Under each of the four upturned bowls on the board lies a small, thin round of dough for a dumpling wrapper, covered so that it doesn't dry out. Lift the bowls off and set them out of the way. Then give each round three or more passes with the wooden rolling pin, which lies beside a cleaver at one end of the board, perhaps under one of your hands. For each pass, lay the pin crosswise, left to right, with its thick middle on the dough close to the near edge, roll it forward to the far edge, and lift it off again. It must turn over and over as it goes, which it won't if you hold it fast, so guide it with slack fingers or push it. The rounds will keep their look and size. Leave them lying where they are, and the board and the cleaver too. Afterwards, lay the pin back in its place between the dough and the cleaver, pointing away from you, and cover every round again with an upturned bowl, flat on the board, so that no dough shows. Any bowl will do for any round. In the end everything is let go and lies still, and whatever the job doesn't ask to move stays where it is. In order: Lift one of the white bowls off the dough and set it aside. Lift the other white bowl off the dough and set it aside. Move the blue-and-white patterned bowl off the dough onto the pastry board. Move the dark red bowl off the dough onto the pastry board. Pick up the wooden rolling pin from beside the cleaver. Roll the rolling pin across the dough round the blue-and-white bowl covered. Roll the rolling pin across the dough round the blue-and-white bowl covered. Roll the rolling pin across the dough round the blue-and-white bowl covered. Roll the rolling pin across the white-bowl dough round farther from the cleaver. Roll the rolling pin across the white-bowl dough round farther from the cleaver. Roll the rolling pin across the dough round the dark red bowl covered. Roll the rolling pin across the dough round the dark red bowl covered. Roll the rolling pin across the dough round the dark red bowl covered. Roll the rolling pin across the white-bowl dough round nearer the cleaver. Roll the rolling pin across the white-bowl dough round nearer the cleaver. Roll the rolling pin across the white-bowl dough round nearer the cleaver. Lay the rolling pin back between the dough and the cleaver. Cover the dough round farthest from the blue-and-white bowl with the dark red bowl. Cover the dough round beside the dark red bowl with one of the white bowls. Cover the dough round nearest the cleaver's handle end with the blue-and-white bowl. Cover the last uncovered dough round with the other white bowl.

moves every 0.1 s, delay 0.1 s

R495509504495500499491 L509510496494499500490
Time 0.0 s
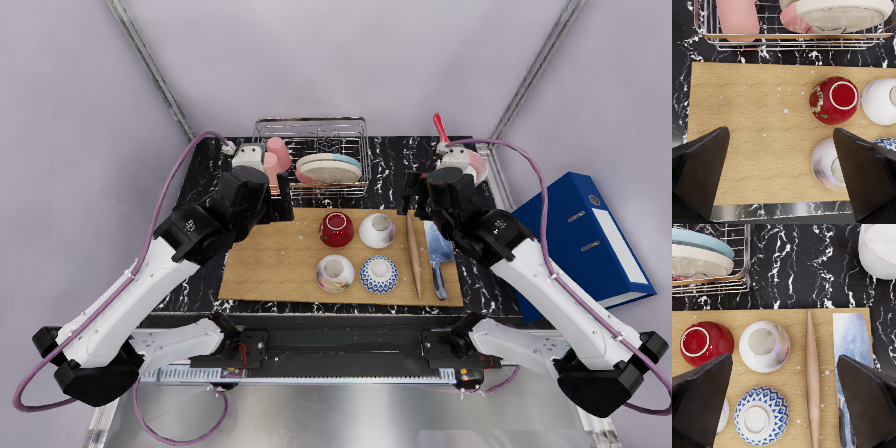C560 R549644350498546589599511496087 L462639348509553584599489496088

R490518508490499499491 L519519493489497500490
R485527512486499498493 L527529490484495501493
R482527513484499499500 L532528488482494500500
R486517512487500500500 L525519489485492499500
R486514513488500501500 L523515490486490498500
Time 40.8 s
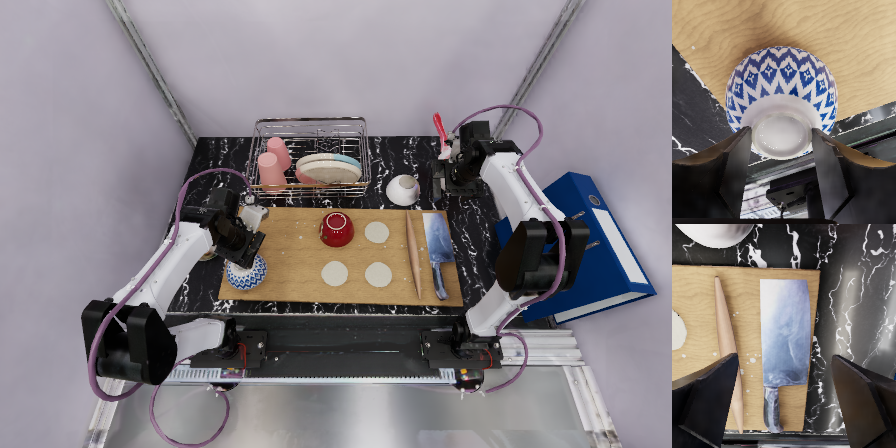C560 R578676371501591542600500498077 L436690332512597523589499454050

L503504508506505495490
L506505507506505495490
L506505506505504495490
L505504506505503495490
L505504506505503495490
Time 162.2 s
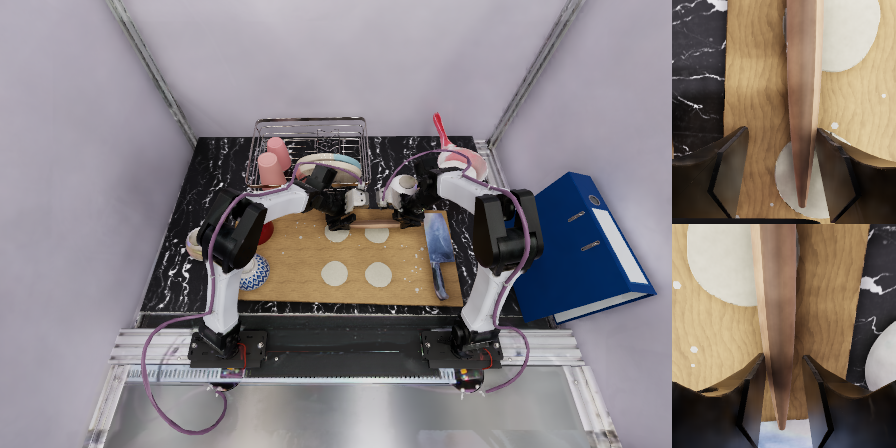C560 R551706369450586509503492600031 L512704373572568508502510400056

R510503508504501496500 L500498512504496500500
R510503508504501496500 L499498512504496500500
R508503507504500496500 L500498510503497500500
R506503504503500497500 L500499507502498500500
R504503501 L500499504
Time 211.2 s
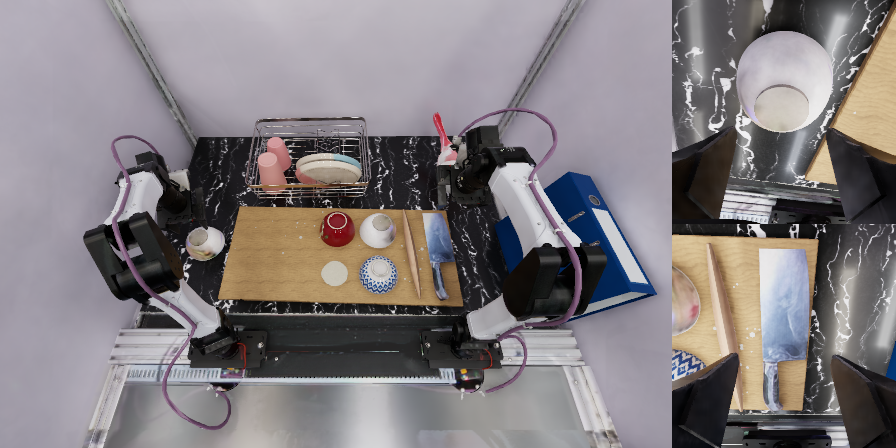C560 R578670362502591542600499497077 L394689359496597524598499521073

L500520497
L500520497
L500519499
L499516499
L499515500
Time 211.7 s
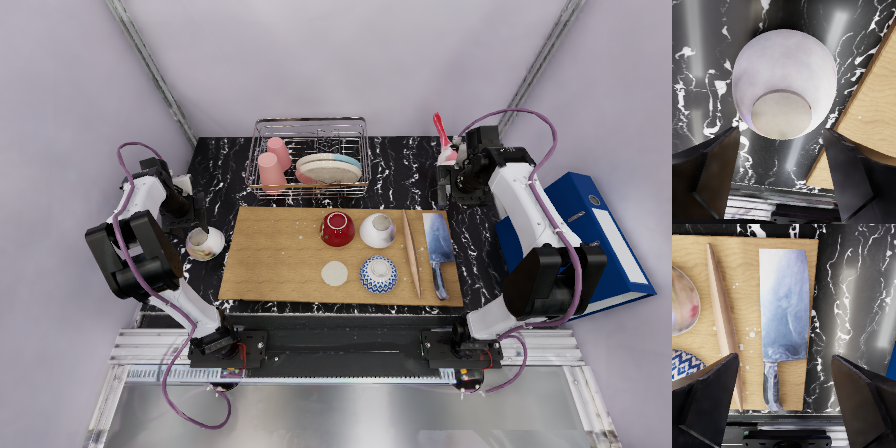C560 R578670362502591542600499497077 L394693358496597523598499521070

L499515500
L500517499
L500515499
L500512499
L500509499
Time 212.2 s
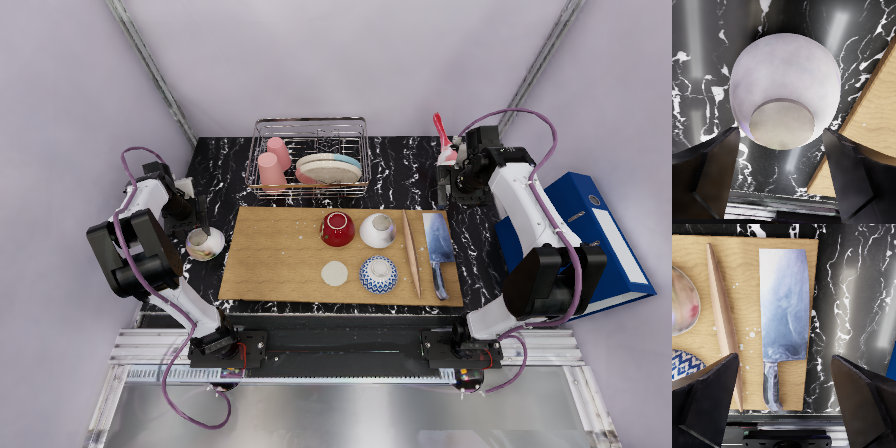C560 R578670362502591542600499497077 L394697359496597523598499521070

L500508499
L501508498
L501507498
L501506498
L500503499
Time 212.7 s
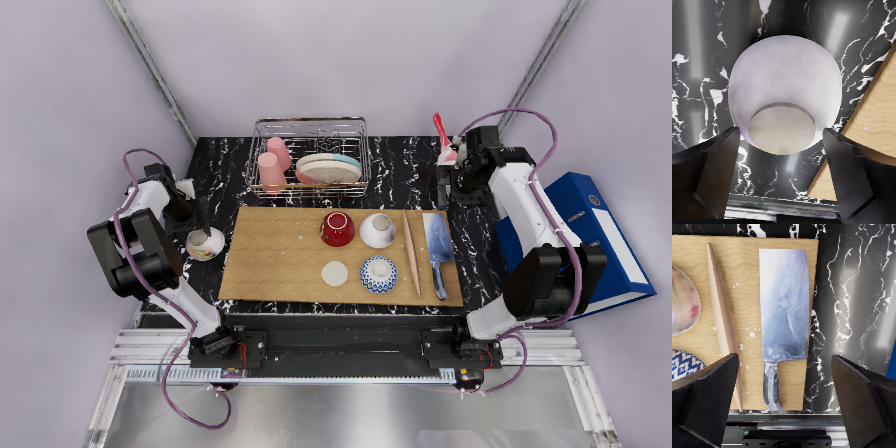C560 R578670362502591542600499497077 L394698358496597523598499521070

hold
hold
hold
hold
hold
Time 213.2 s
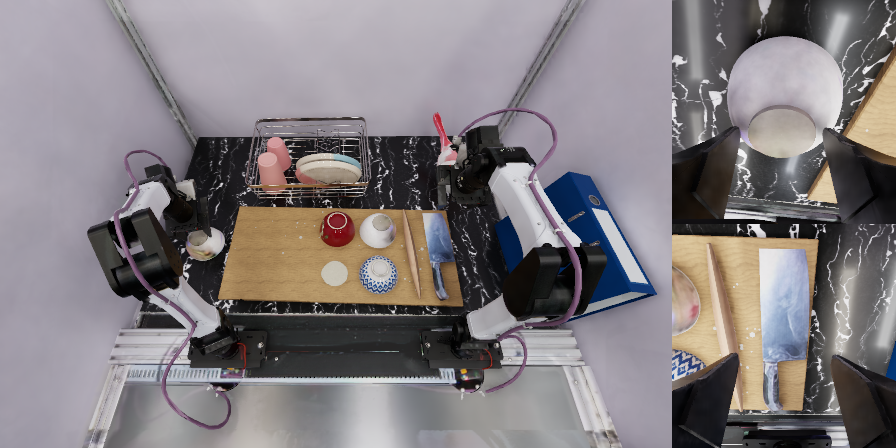C560 R578670362502591542600499497077 L394699359496597523598499521070

L500500499500500500471
L500500499500500500471
L500500499500500500479
L500500499500499500487
L500500499500500500487
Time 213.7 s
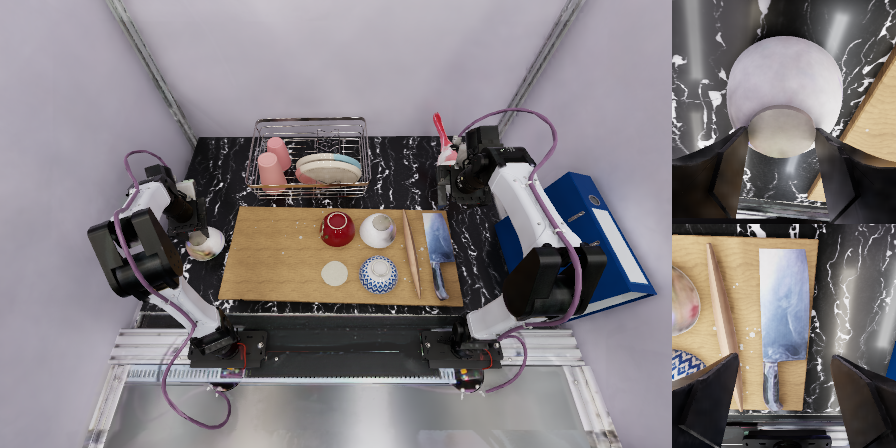C560 R578670362502591542600499497077 L394699358496597523598499521055

L500500499500500500487
L500494499
L500488500
L500473499
L501457499
L514452497
L525451497503500501490
L530460494503499501490
L540469492
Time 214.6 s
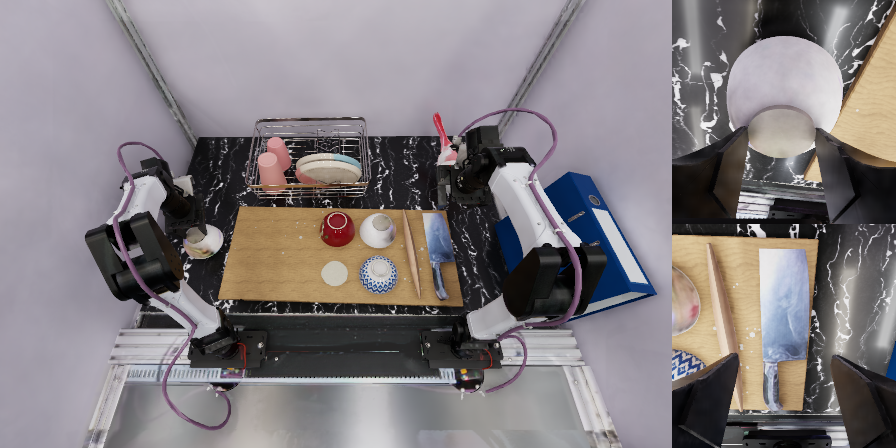C560 R578670362502591542600499497077 L397691357497598521598499520055

L543479490502498501490
L547487487501497501490
L535490488500497500490
L534489489501495501490
L534489490502495501490
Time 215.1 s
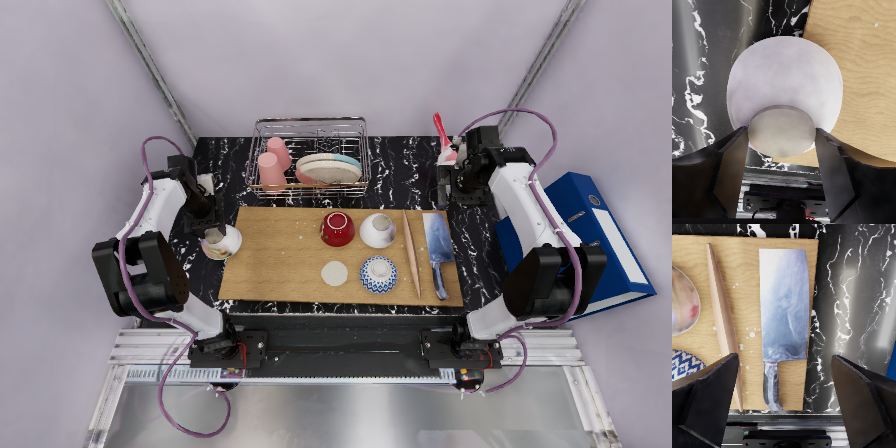C560 R578670362502591542600499497077 L413687354498598522599498517055

L541490487502495502490
L534489492502496501490
L533489492502495501490
L533491490502494501490
L540492487502495502490
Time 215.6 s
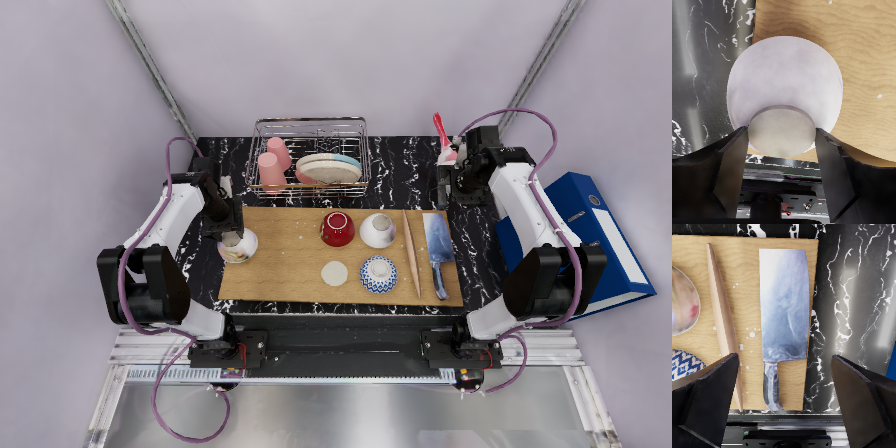C560 R578670362502591542600499497077 L425686350497598522598499518055

L533491489502496501490
L532490490502495501490
L532491490502494501490
L539492487502494502490
L532491488502496501490
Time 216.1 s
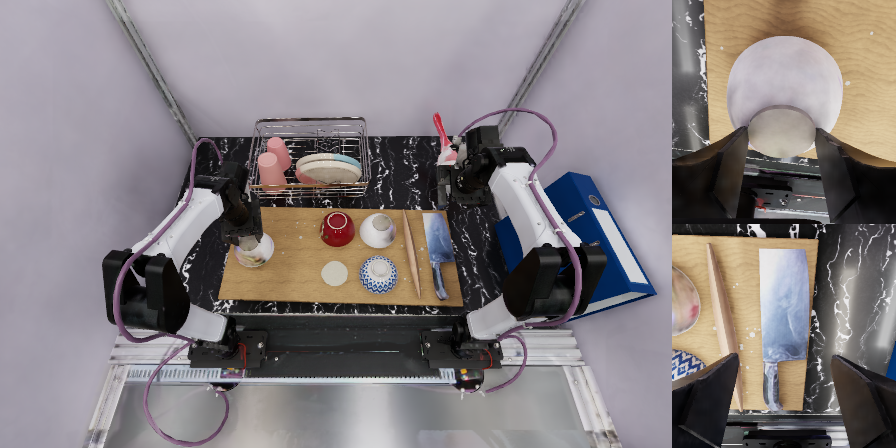C560 R578670362502591542600499497077 L439686347497597522598500517055

L530491488502494501490
L530491488502493501490
L537491487502494501490
L532491490502496501490
L531491492502495501490
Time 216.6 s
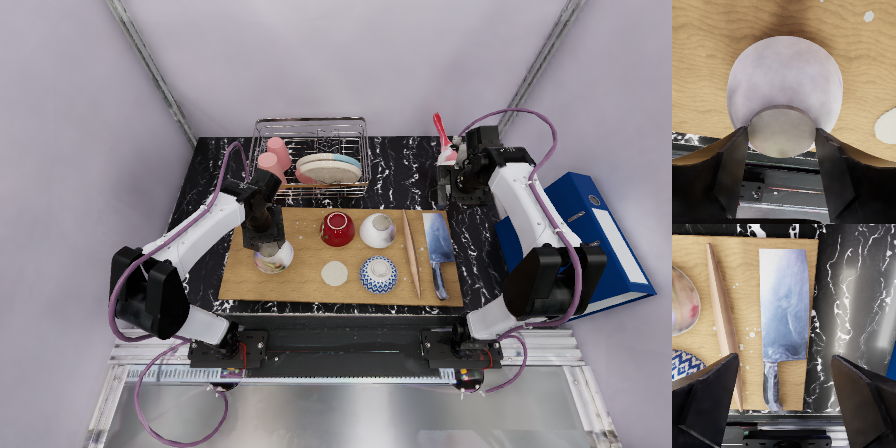C560 R578670362502591542600499497077 L454686342497598522599499516055

L532491494502493501490
L540490494502494502490
L534489497503495501490
L535488498504495500490
L534488498504494501490
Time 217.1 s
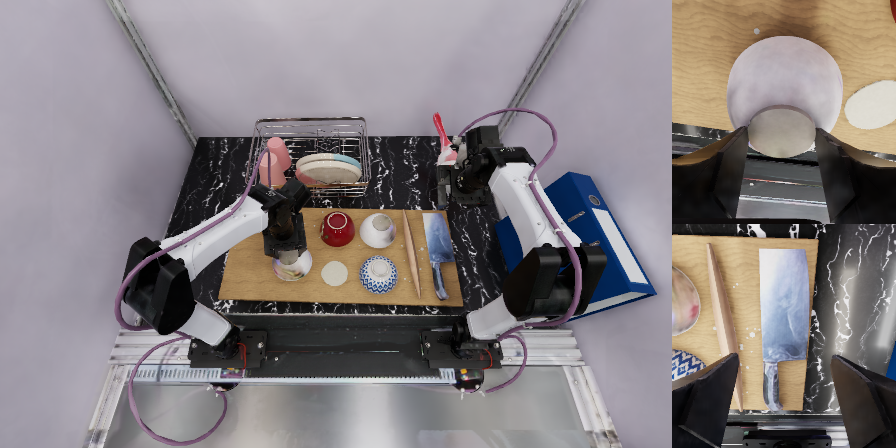C560 R578670362502591542600499497077 L467687337496598520599500516055

L541488497504495501490
L535488498504496501490
L534489496503495500490
L534488496503494501490
L541488495503495501490
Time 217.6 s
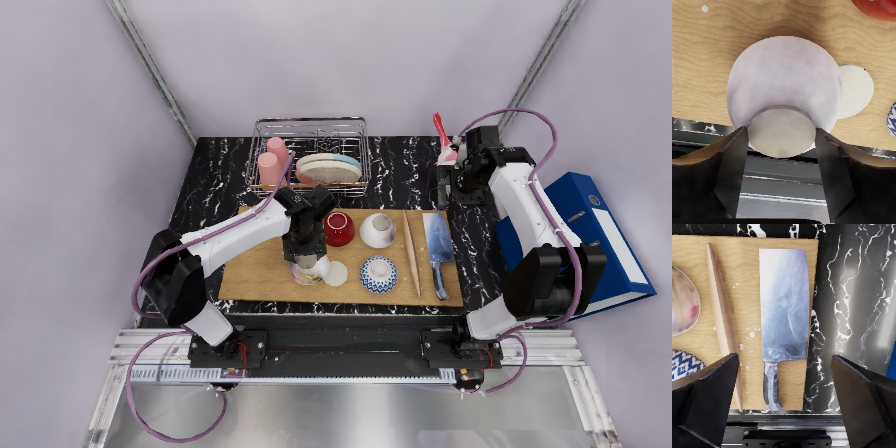C560 R578670362502591542600499497077 L480687334496598521598500518055

L534489495504496501490
L530493495503496501490
L523496497503495501490
L523498499504496501490
L523498499504497501490
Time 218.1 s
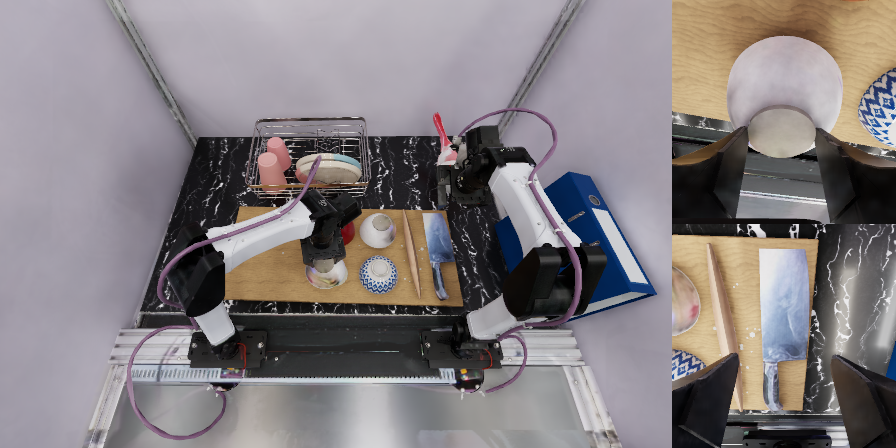C560 R578670362502591542600499497077 L491688331495598520598502519055

L519495500504497500490
L515495504505497499490
L510496506505497499490
L508498506505498499490
L507501505505498499490
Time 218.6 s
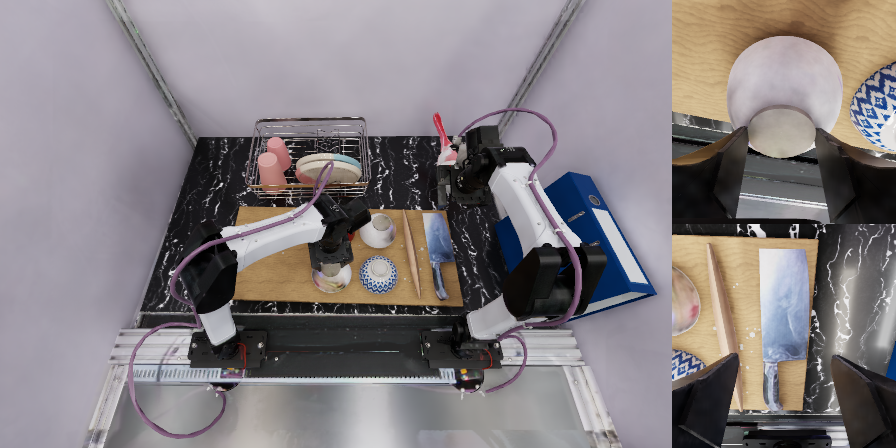C560 R578670362502591542600499497077 L495691330494598520598502520055

L506504504504498500490
L504507502504498501490
L503507501503499502490
L503504501503499502490
L503501501503499502490
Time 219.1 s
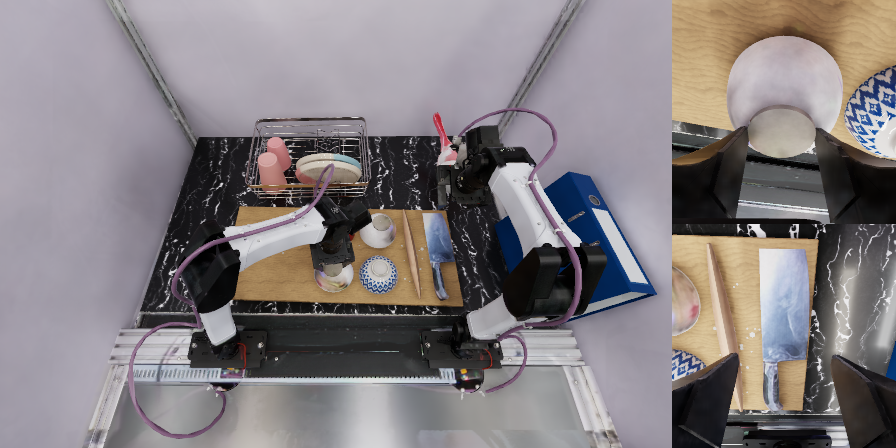C560 R578670362502591542600499497077 L497693330495598521598500521055

L502499501503499501490
L502498501503499501490
L501498501503499501490
L501498501503499502490
L501498501503499501490
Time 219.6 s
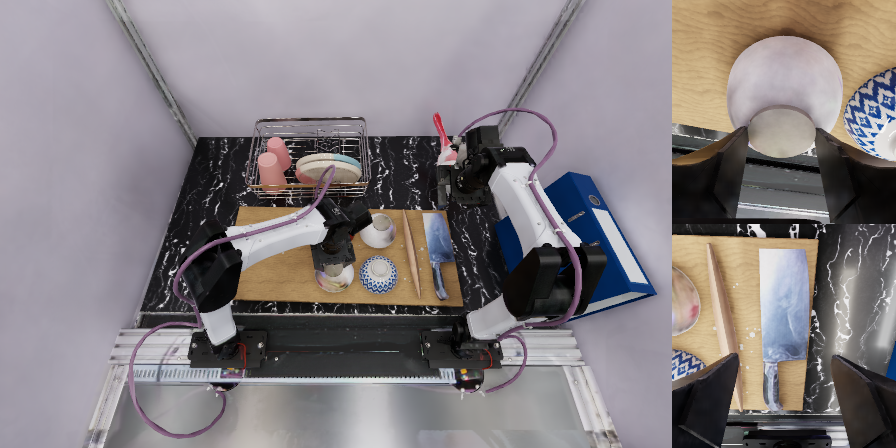C560 R578670362502591542600499497077 L497693330495597522598500521055

L501498501
L500498501
L500498501
hold
hold
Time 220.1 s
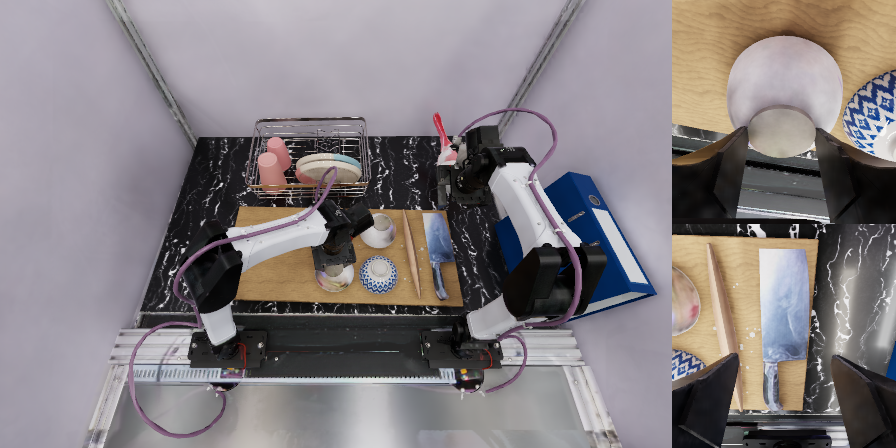C560 R578670362502591542600499497077 L497693331494597524598501522055

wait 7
L500501500
L500503500
L500506500
L500509500
L500508500
L500508500
L499508499
L499508499
L499508499
L499508499
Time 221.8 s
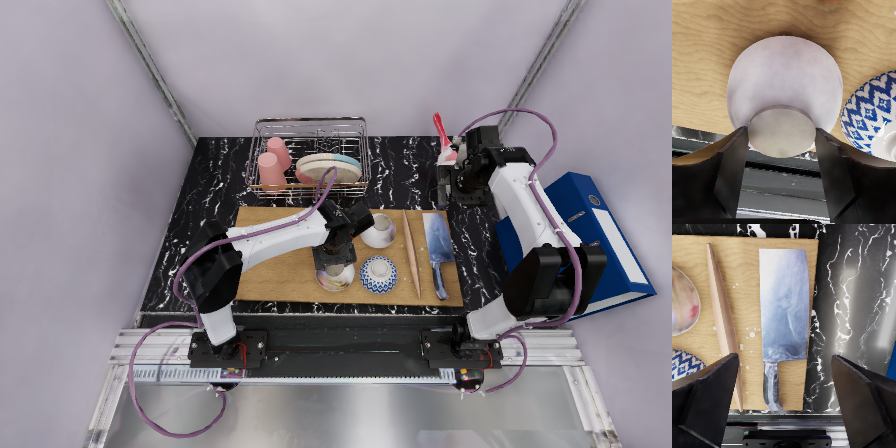C560 R578670362502591542600499497077 L497693331494597525598500522055

L499507499
L499506499
L500503500
L500502500
hold
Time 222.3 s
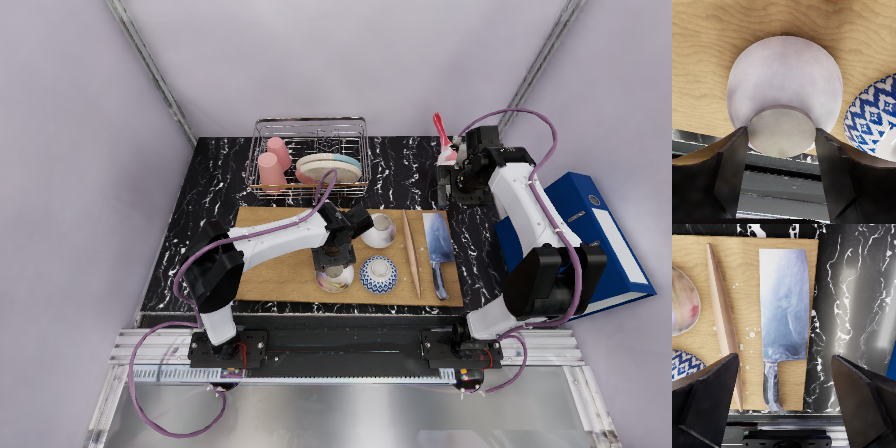C560 R578670362502591542600499497077 L497695331494597524598500522055

hold
hold
L500502500499500501523
L500503500499500501523
L500503500500500501521
hold
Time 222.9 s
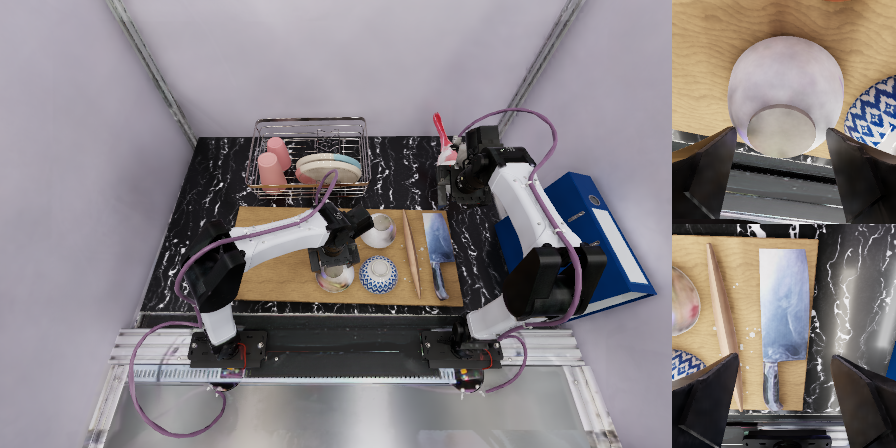C560 R578670362502591542600499497077 L497696331494597524598501522076

L500487500
L500474500
L497456501501501500500
L494442502502503500500
L483439503507508501500
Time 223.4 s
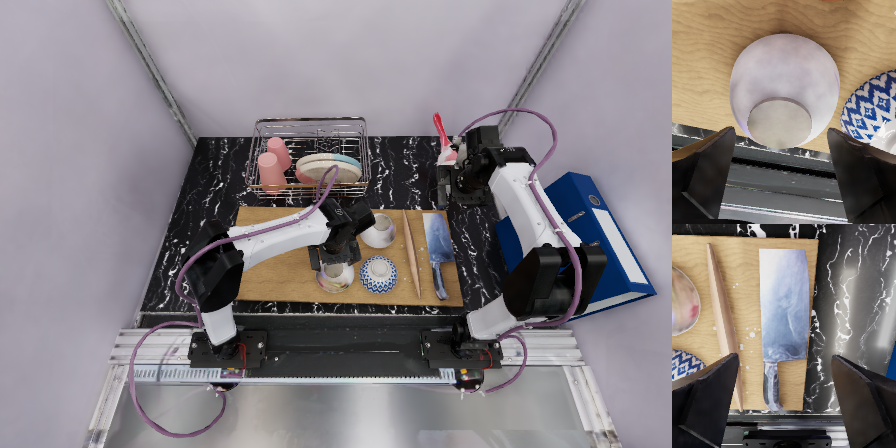C560 R578670362502591542600499497077 L498691331494597524598501522077

L471441503511514502500
L464445505514517503500
L463449507516518503500
L472467506512514504500
L478484504507508505500
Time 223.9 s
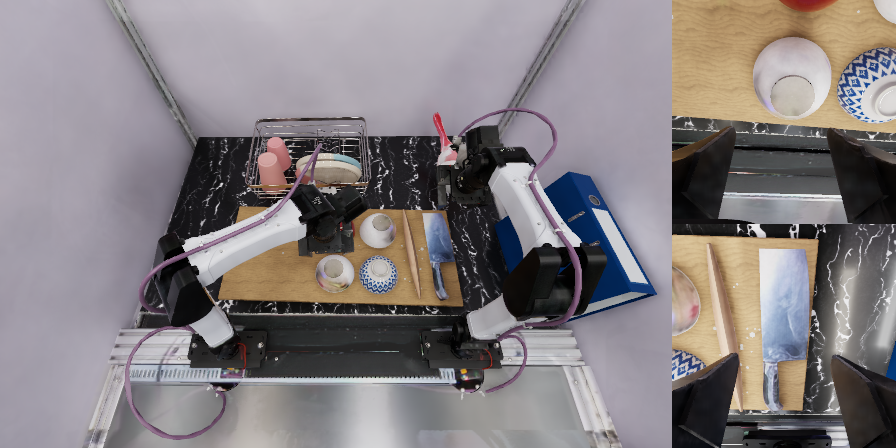C560 R578670362502591542600499497077 L493672332501593537600496506077

L485495504503504505500
L488500503501502504500
L489499503501501503500
L489498503501500503500
L491497502
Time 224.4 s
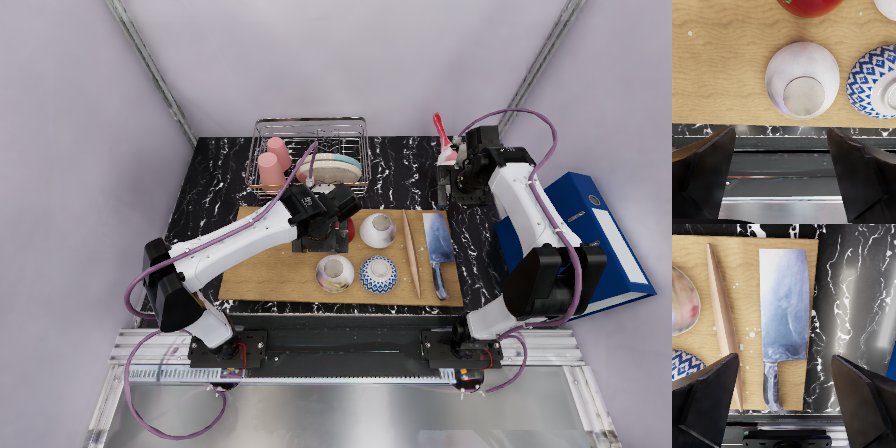C560 R578670362502591542600499497077 L490670333501592540600499500077

L494496501
L496496500
L498497500
L499498500
hold
